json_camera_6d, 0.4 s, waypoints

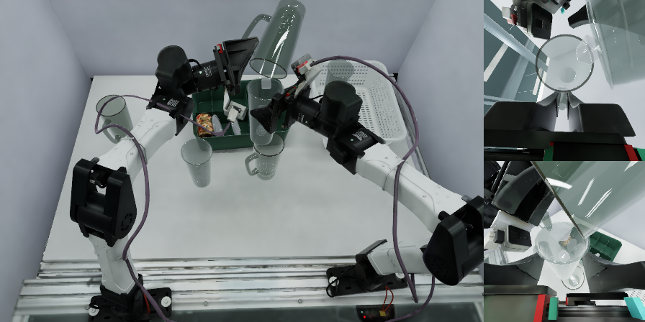R 56 -139 813, -77 -50 40, 64 -56 53, 79. L 27 -253 748, 96 -28 -1, 3 7 100, 13. Camera 928, 1 -54 -84
{"right": {"position": [0.056, -0.139, 0.813], "rotation": [0.041, -0.660, -0.750, 0.639, -0.560, 0.527], "gripper": 0.079}, "left": {"position": [0.027, -0.253, 0.748], "rotation": [0.276, 0.959, -0.070, 0.026, 0.065, 0.998], "gripper": 0.013}}

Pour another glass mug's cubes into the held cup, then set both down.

{"right": {"position": [0.056, -0.139, 0.814], "rotation": [0.040, -0.662, -0.749, 0.639, -0.559, 0.528], "gripper": 0.076}, "left": {"position": [0.028, -0.249, 0.742], "rotation": [0.245, 0.969, 0.038, 0.014, -0.043, 0.999], "gripper": 0.000}}
